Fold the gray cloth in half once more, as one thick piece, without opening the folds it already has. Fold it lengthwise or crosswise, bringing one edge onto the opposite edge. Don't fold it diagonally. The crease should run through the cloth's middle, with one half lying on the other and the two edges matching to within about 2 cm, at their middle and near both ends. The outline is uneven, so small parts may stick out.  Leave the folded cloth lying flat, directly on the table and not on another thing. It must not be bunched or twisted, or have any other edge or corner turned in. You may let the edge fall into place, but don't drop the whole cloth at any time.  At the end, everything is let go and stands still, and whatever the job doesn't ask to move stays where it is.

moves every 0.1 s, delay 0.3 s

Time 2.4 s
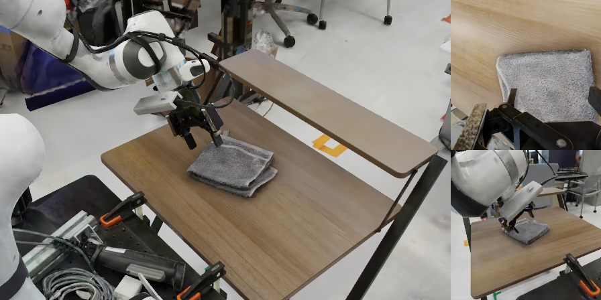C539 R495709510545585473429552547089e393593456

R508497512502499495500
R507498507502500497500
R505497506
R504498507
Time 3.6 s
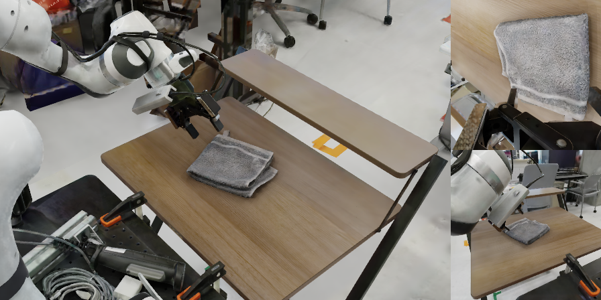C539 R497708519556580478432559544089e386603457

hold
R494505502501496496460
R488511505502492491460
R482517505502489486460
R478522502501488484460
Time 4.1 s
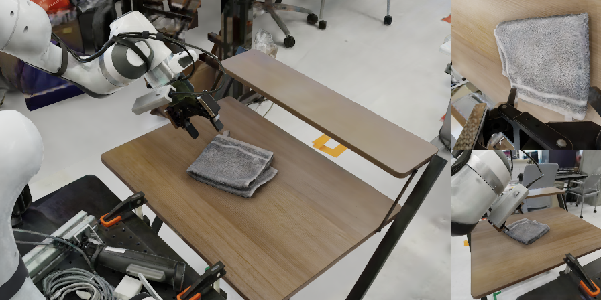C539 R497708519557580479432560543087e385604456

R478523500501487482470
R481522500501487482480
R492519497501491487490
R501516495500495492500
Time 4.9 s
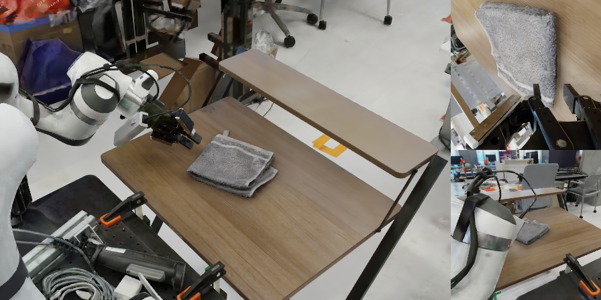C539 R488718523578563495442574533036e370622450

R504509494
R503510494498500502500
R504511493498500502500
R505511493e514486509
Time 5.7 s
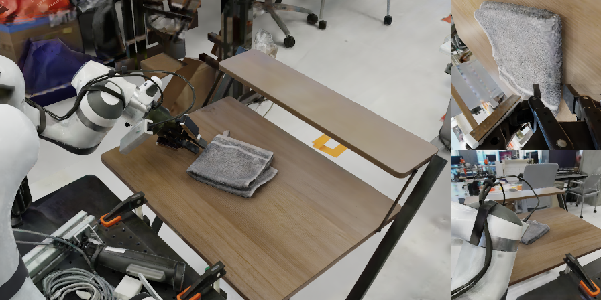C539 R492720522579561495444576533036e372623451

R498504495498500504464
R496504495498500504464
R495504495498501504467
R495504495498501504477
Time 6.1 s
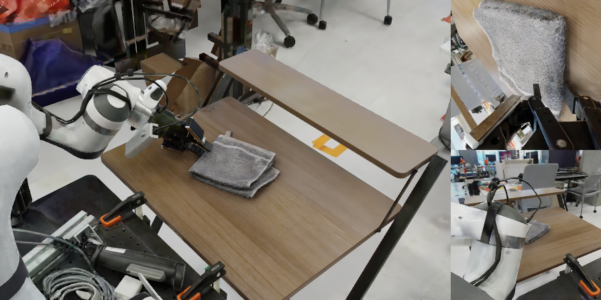C539 R494721521580560496444576534034e374623452

R495504495498501504486
R495504495499501504491
R496503496499501504491
R496502497500501503491
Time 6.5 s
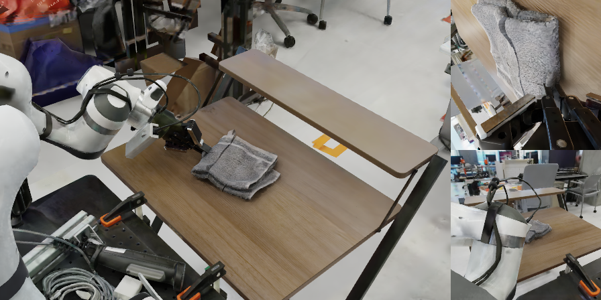C539 R494722521579561496444576533009e374622452

R497502498
R498501498
hold
hold
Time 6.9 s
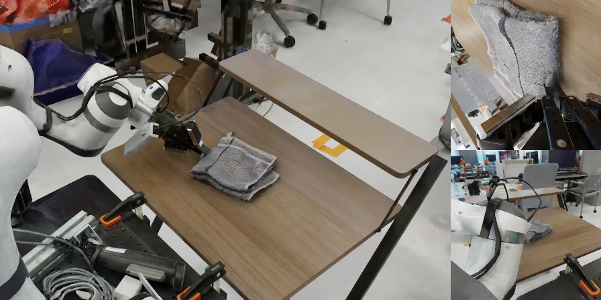C539 R493722520577563494442574533009e375619453

R501496500504499506491
R501491501507499514491
R503483499511500521491
R504475498512500526491
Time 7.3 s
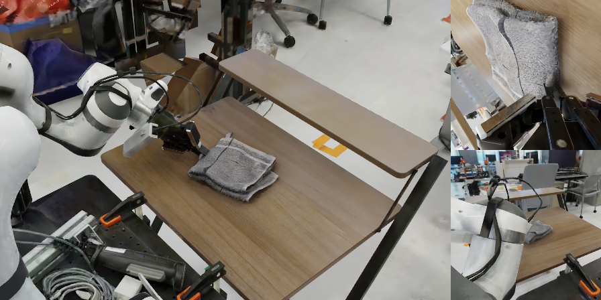C539 R493722520577564495441573534009e377616454

R503476498509501521491
R500480498506501514491
R496487499503500507491
R493497498500499503491
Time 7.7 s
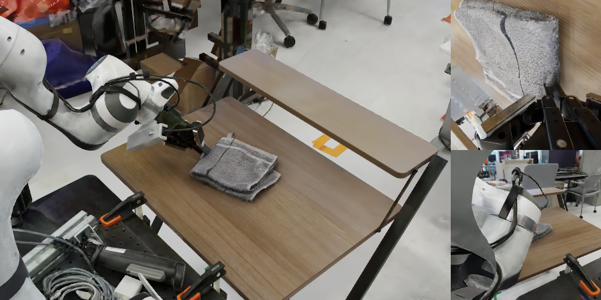C539 R495719520564577503429558540009e385604456

R495503496
R500503496
R504500496
R505498498
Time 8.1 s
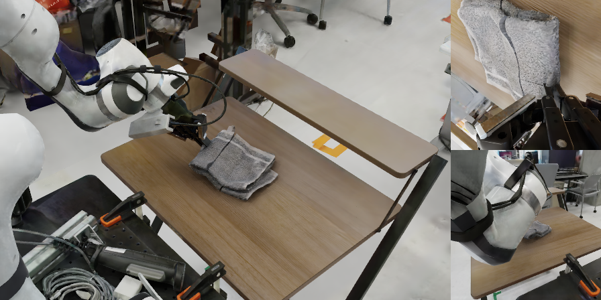C539 R493716521558581505425551542009e392593456

R505498500
R504498501
R504498501
R503498501
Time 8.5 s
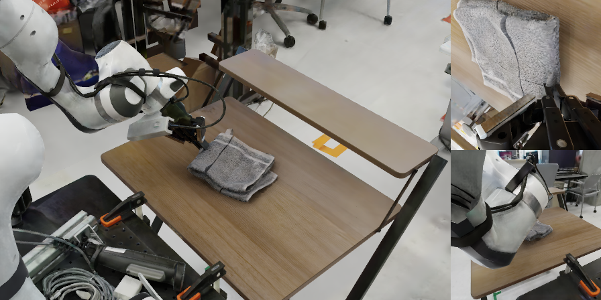C539 R493717519558582505424551541009e391594456

R502499501
hold
hold
hold
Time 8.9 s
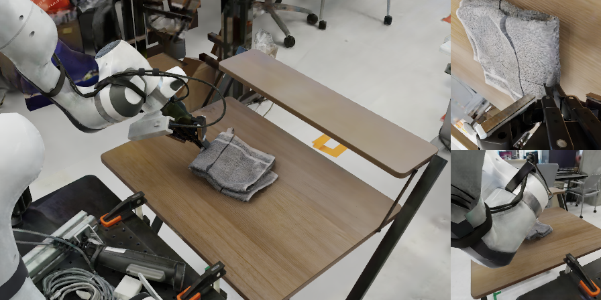C539 R494716519559581505425552541009e391594456

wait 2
R503494500504501508491
R505487498508501515491
R508480497511501522491
R508472495513500528491
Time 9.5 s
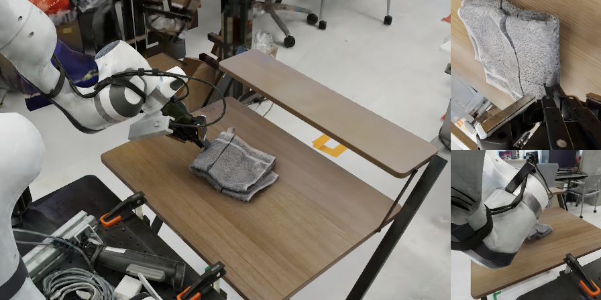C539 R494716519559581505425552541009e394592456

R508464495515500530491
R505458497517499530491
R505455498518498529491
R504456497517497527491
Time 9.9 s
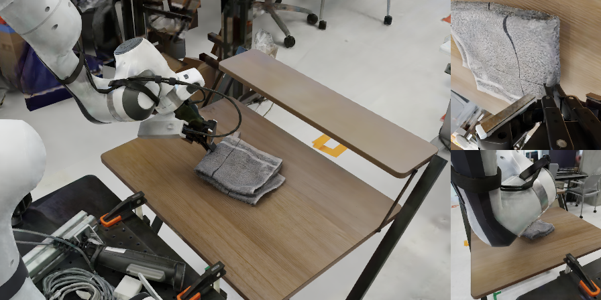C539 R499716517542590511418533548009e412582453

R507460495517497525491
R508464493516497525491
R511469492515497524491
R514471493515497524491
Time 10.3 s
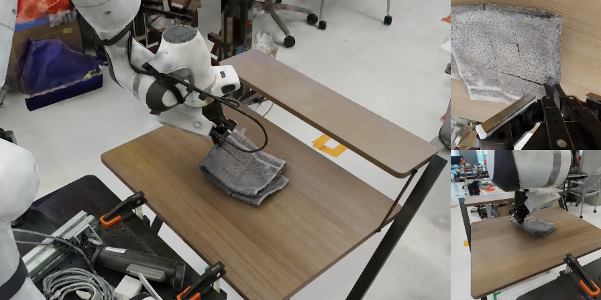C539 R503708515515595525414500551009e442568439

R517474495515497523491
R520476497515497523491
R523481498516498523491
R525486500516498523491
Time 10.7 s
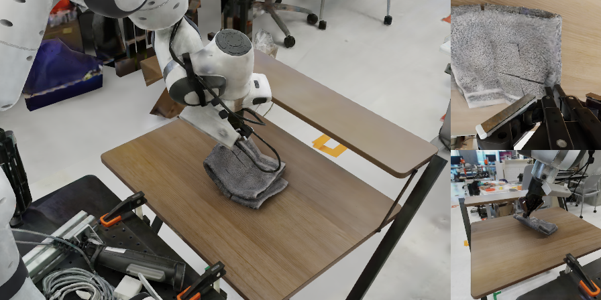C539 R507703509490592538418471550009e460564423

R527491501516498522491
R528495501516498522491
R529498501516499523491
R530500501516499523491
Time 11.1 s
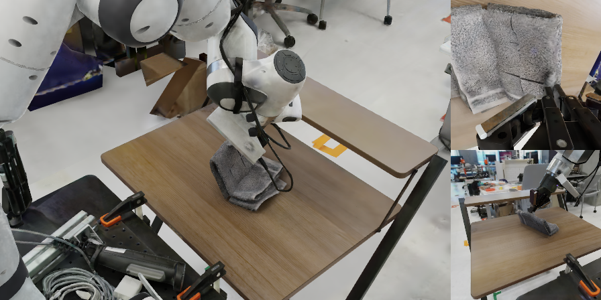C539 R512700505468581550429445544009e471568413

R531503500517499523491
R531504500517500523491
R531506500517500523491
R531506500517500523491
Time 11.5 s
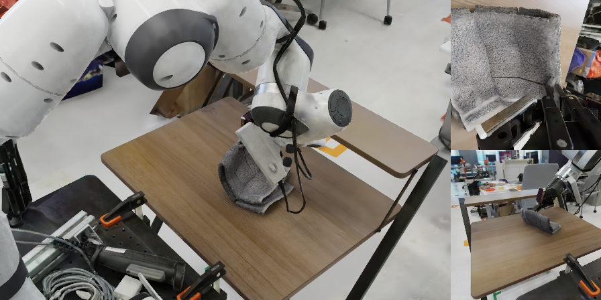C539 R518701502449563559445424534009e482580407

R531507501516501523491
R531508500516501523491
R534510498511501517491
R538512495507501510491
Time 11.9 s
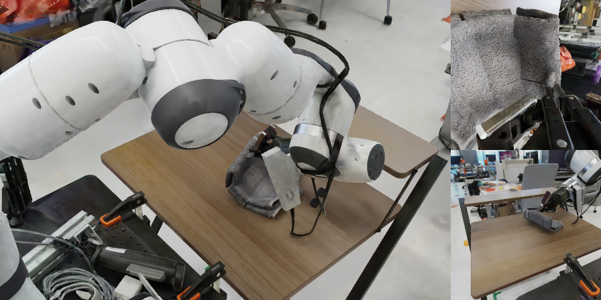C539 R523704499437539567466408521009e490599403

R539511494503501505491
R537508493
R532504492499500500514
R527503492498499499511
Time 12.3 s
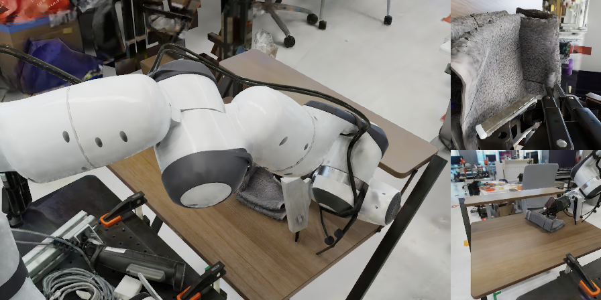C539 R529710497433522571480403512009e493620401

R523500492493498491527
R521498491488498483519
R514495492485498477534
R505491492483498474524
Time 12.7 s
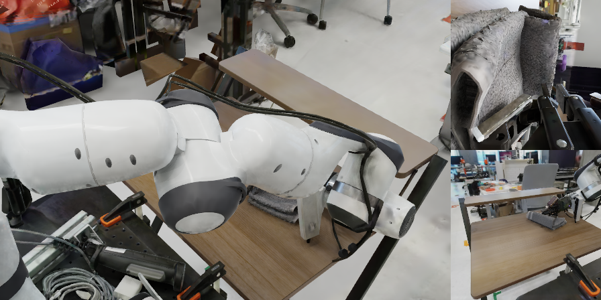C539 R536710496434520572481402509022e492627402

R487491495482497473519
R473493496481496473514e482392517
R471501491481496473505e478405519
R476507486481497474500
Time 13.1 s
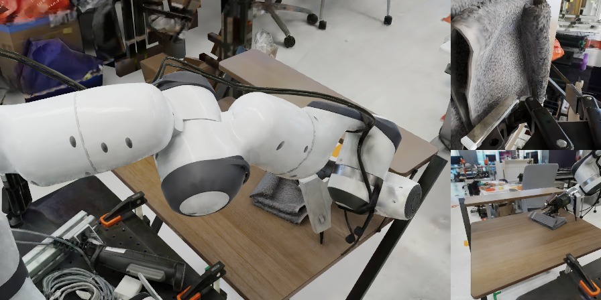C539 R541711499442541571462410521051e492617405

R490508480484498476500
R500507476486499479500
R505507474488499483500
R507507475491499486500
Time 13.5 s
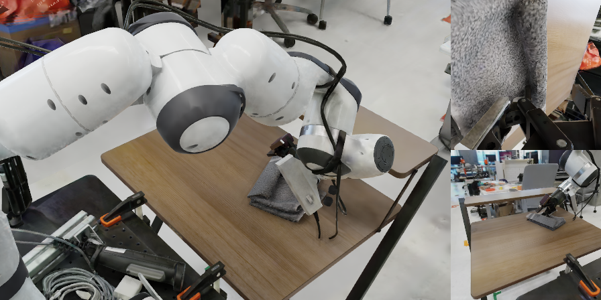C539 R535715502454564561441426533056e488598410

R509508476491499487500
R510508477491498487500
R510508478491498487500
R511509479491498487500
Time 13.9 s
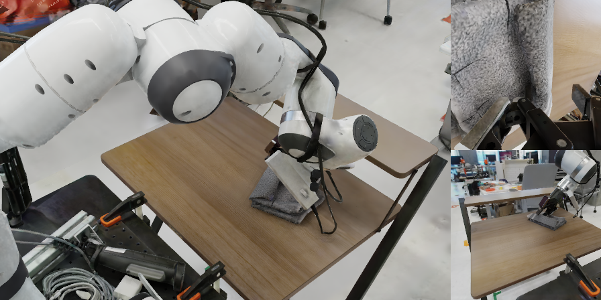C539 R536717499462574556433436538056e485591413

R511509479490498487500
R510509480491498488500
R508507480492498490500
R507506481493498493500
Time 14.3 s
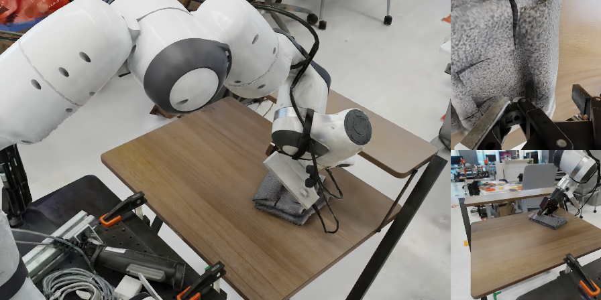C539 R538718498469579553429443541056e483589415

R506505482494498494500
R506505482495498495500
R505505482495498495500
R505505483495498495500
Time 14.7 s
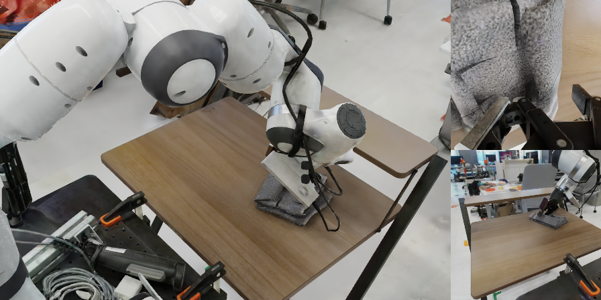C539 R539719498472581551426447543056e482588416

R505504483495498495500
R505504483495498495500
R505504483495497495500
R504504483495497495500
R504504483495498496500
R504504483495498496500
R504504484495498496500
R504504484495498496500
R504504484495498496500
R504504484495498496500
R502489492495498496500
R500475499495498496500
R502458490495498496493
R503443479495498496493
R502449477496499497495
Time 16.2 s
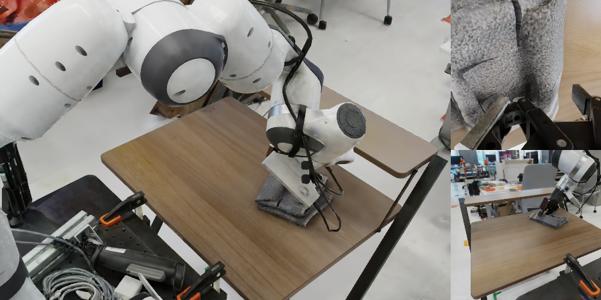C539 R539718498473582551425449542056e481586416

R499461478496499499500
R495475483496499500500
R494486487496499500500
R495490489497499500500
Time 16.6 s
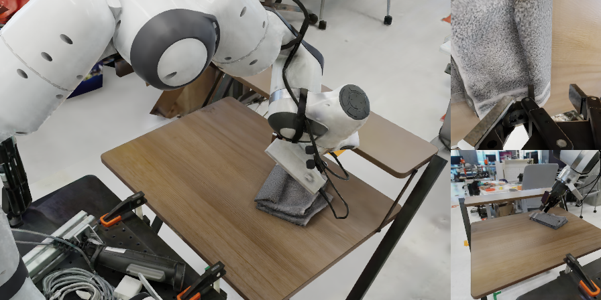C539 R541707496475583550424451542049e479580415

R497490490497499500500
R499489492
R500490495
R499493498
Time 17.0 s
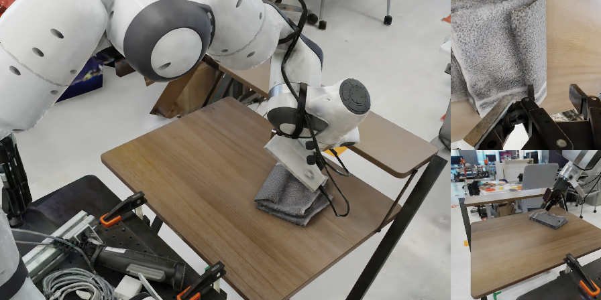C539 R540707494474584548424452543050e477577414

R499497500
hold
R500502502
R500502502
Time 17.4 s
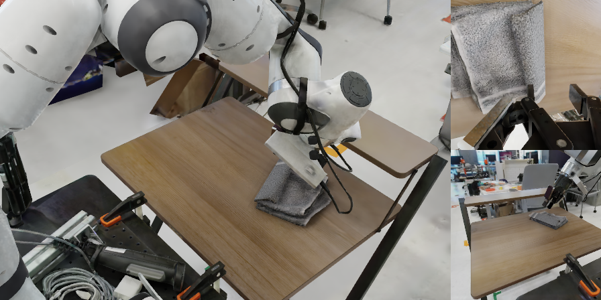C539 R540703492475585547423453543050e477575413

R501502502
R501502502
R502502502
R502502501
R502502501
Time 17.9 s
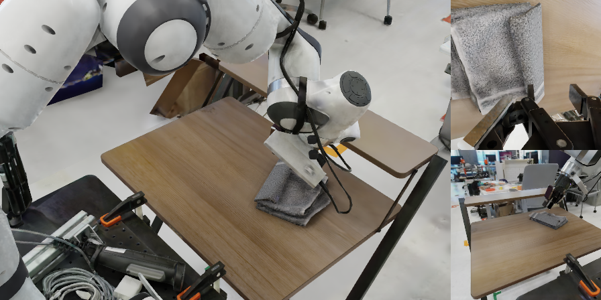C539 R539703492474584547423452543050e476575413

R502502501
R501502502
R501502502
R502502502
R503501501
R503500501
R503500501
R503500501
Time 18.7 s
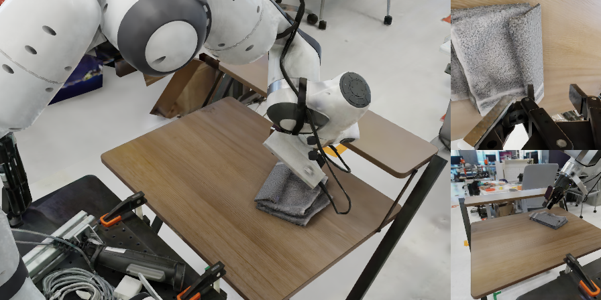C539 R539704492474584547424452543050e477575413

R502500501
hold
hold
hold
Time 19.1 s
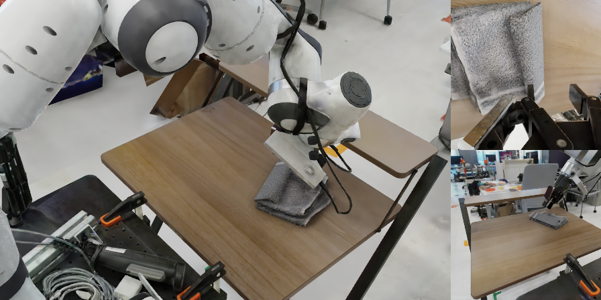C539 R540704492474584547424452543050e477575413

hold
R499502498502497506500
R497505496503495513500
R498507493505493518500
R501509492506492521500
R502510493506492522500
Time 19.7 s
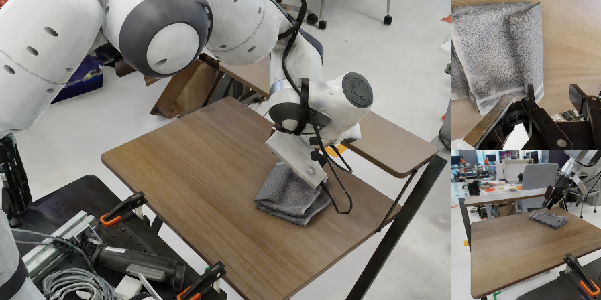C539 R539704492469583547425448541050e479578412

R503510497507492522500
R500516504505495515500
R498521509503498509500
R495518511501499505500
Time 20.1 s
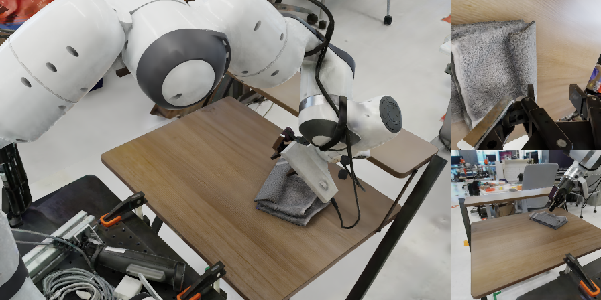C539 R537706487448571548435431531050e485588409

R493514512
R493509511
R495505508
R496505507499499501492
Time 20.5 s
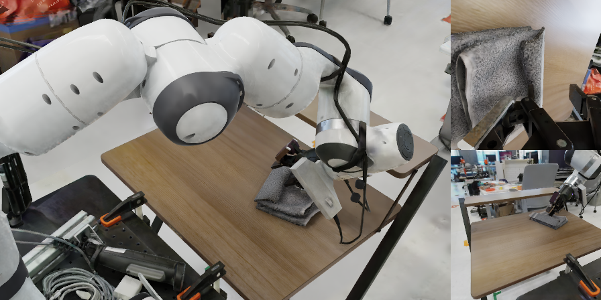C539 R536713488443565549439426528050e489598409

R497506506499499500492
R498507506499500500494
R500507505499500500486
R503507504499500500486
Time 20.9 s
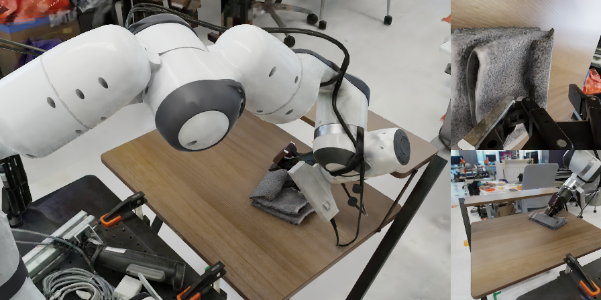C539 R536715489442565549440425528042e489601409

R504506503499500500486
R503504503499500500467
R502502503499500500472
R501500503499500500475
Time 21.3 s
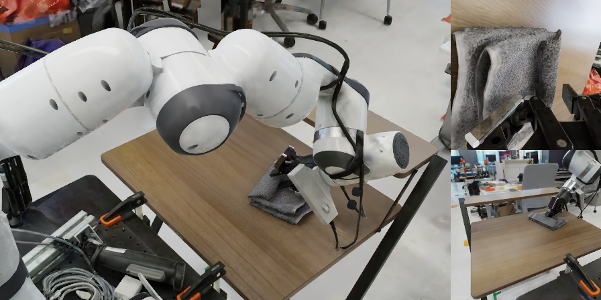C539 R536717489442565549440425528027e489602409

R500499503499499500485
R500499502499499500491
R499499502499499500491
R498499502499500501491
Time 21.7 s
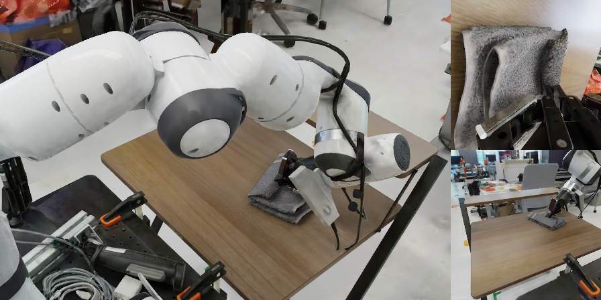C539 R537718489442565549440425528009e489604409

R498499502
R499500501
R499500501
hold
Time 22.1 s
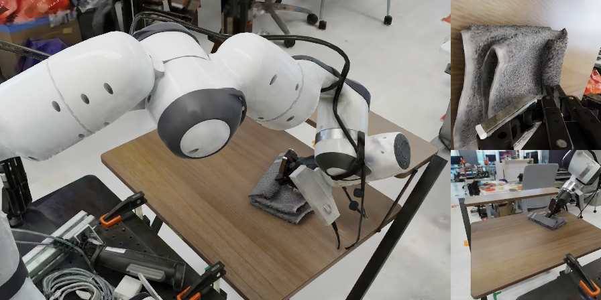C539 R537717490442565549440425528009e489604410

hold
hold
hold
hold
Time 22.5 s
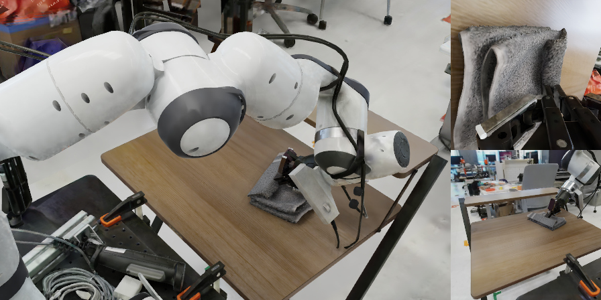C539 R536717490442565548440425528009e489604410

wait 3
R501491500497500492491
R501483500494500484491
R501470499491500477491
R497459495488499474491
R497453487487498473491
R498453480486498473491
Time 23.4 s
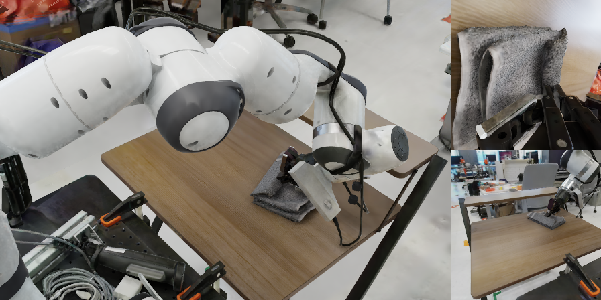C539 R539716492449572547434432532009e487598412

R505460473486499475491
R510468469487499477491
R510482469491499485491
R508493473495499492491
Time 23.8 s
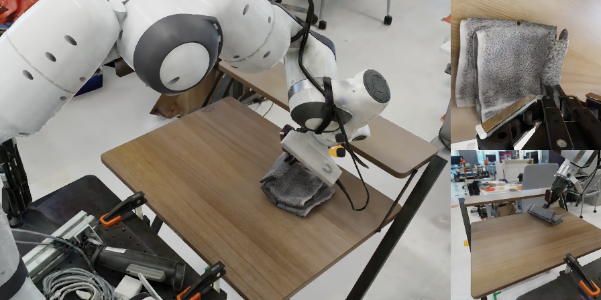C539 R544703493470588538418456537009e479582416

R506501477497500496491
R506505480498499497491
R505505484
R505505487
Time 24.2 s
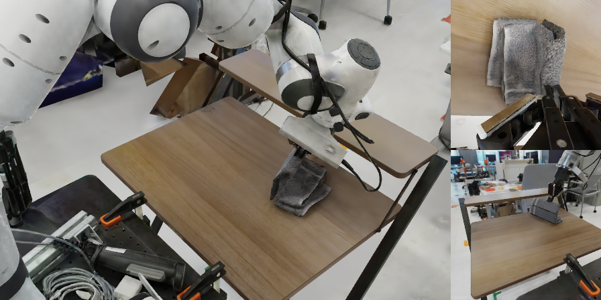C539 R548699488480592532415467540009e474574417

R506505489499498499491
R507505489
R506505491500497499491
R504504493500497499491
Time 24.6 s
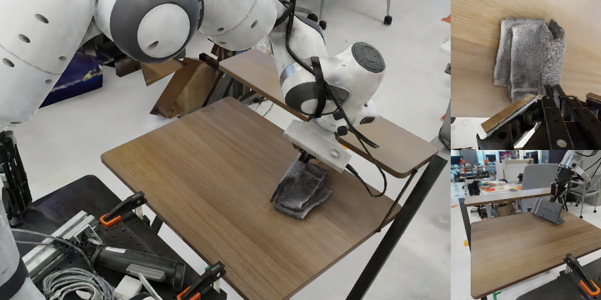C539 R550699485480593532415468542009e474574416

R502503495500496499491
R501503496500496499491
R500502496500496499491
R500502496500496499491
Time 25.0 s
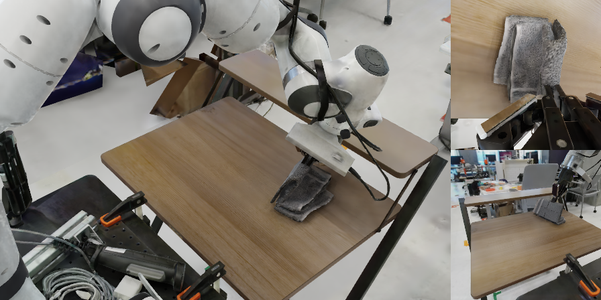C539 R551700484481593532415468542009e475575416

R499502497500497499491
R499501498
hold
hold
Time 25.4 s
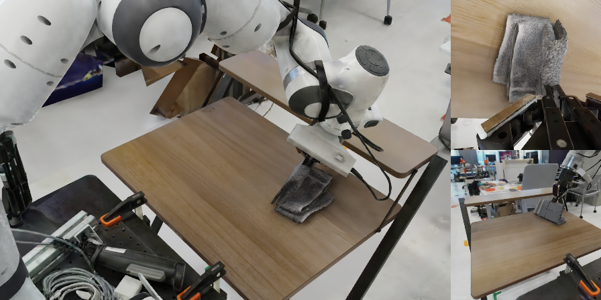C539 R552700483481593531414469540009e475575415

hold
hold
hold
hold
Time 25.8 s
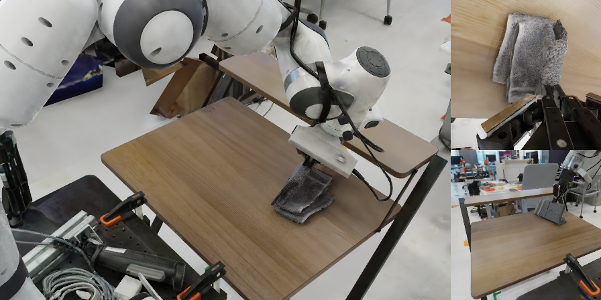C539 R552700483480593531414469539009e476576415

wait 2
R510509495503500507491
R520518490506500514491
R522518491506500514491
R529527493508501515491
R529533498510501517491
R522526507509501514491
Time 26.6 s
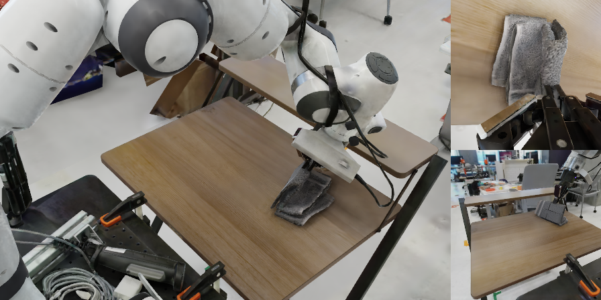C539 R553703479472590533417460538009e480581413

R519522511507501509521
R514517513505500504521
R501510518502500499540
R488505520501500496538
